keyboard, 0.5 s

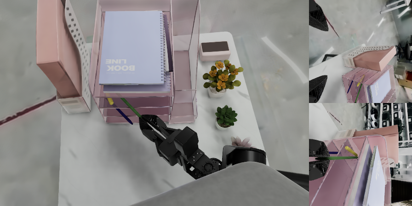R -34 716 270, -65 31 70, 73 0 68, 4. L -427 511 77, 21 59 78, 97 1 -26, 92. Camera 885, 0 91 41, 100 0 0

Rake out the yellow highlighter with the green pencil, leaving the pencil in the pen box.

R> s5 x4
